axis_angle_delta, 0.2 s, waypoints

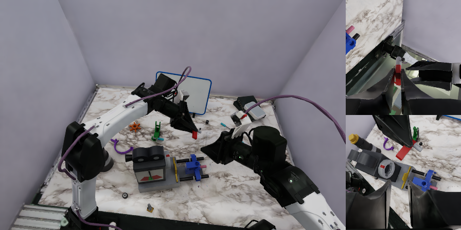R 228 -104 283, 62 69 -37, 56 -72 -40, 29. L 315 -54 259, -7 -88 -48, 8 -48 87, 10. Camera -77 5 810, 63 4 -78, 9 -100 3

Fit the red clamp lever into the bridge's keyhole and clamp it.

right gripper: 2.9
left position: -1.3 0.5 0.0; rotation: -0.05 0.87 -0.49 7.4; gripper: 0.0
